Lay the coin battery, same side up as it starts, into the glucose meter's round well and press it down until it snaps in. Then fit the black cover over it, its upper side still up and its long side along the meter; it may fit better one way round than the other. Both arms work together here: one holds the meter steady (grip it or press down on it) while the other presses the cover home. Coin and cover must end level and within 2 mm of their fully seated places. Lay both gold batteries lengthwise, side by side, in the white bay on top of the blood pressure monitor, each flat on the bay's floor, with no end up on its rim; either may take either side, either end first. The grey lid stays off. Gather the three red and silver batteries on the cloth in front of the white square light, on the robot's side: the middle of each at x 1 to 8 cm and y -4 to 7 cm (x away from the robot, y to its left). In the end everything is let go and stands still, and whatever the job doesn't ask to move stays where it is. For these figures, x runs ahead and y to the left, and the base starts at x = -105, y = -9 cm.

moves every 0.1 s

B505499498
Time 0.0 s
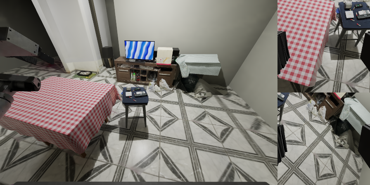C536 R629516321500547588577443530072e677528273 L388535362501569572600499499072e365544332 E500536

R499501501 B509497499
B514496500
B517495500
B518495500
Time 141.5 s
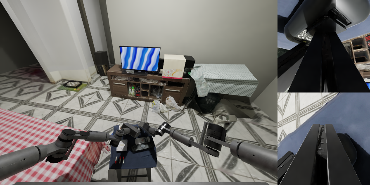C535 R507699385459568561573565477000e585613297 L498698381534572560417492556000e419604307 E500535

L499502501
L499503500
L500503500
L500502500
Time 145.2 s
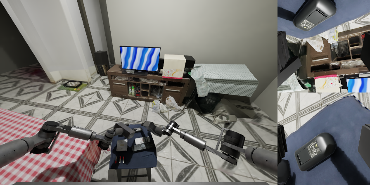C535 R517691379459568561573565478072e604618292 L487682370534572560417492556072e397598314 E500535

R502500499
R502499499
R502499499
R502499499
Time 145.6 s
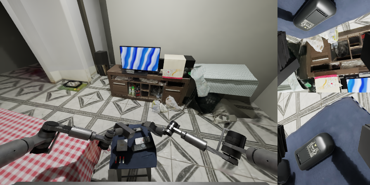C535 R518690379458568561573565478072e605618292 L487682370534572560417492556072e397598314 E500535

R502499499
R502499499
hold
hold
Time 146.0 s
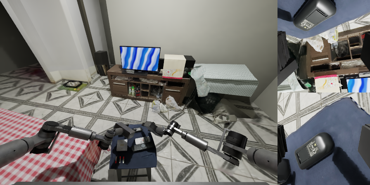C535 R519690379458568561573565478072e605619291 L487682370534572560417492556072e397598314 E500535

hold
hold
hold
hold
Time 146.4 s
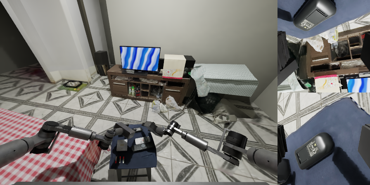C535 R519690379458568561573565478072e605619291 L487682370534572560417492556072e397598314 E500535

hold
hold
hold
hold
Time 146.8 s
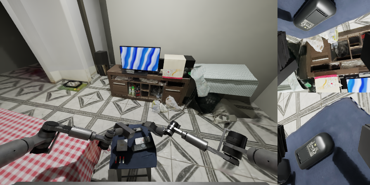C535 R519690379458568561573565478072e606619291 L487682370534572560417492556072e397598314 E500535

hold
hold
hold
hold
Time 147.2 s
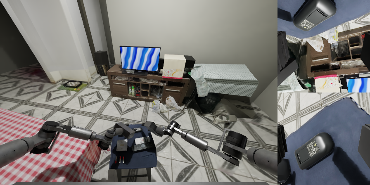C535 R519690379458568561573565478072e606619291 L487682370534572560417492556072e397598314 E500535

done
